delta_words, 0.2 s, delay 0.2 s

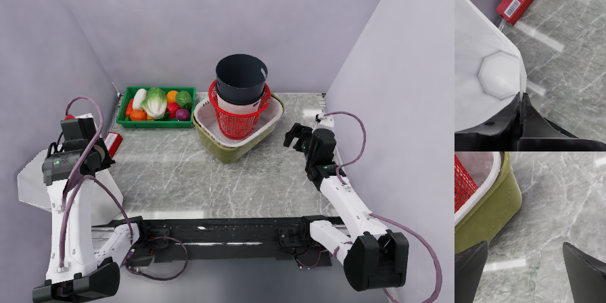R 294 667 471, 4 33 94, 97 21 -11, 90. L -390 595 311, -43 73 53, 85 14 50, 2. Camera 864, 2 86 51, 100 -2 0

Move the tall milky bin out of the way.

R right 0 L right 4 away 9 tipaway 2 cw 1 tipright 1 close 2
